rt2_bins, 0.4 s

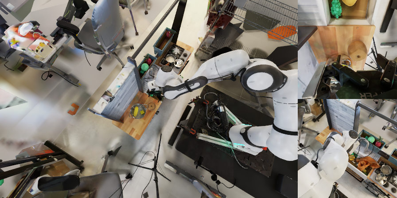R 663 76 219, 0 37 -93, -100 -3 -1, 89. Camera 558 315 1152, 14 -22 -96, -85 -53 0

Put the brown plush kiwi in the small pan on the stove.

0 128 128 128 128 127 129 0
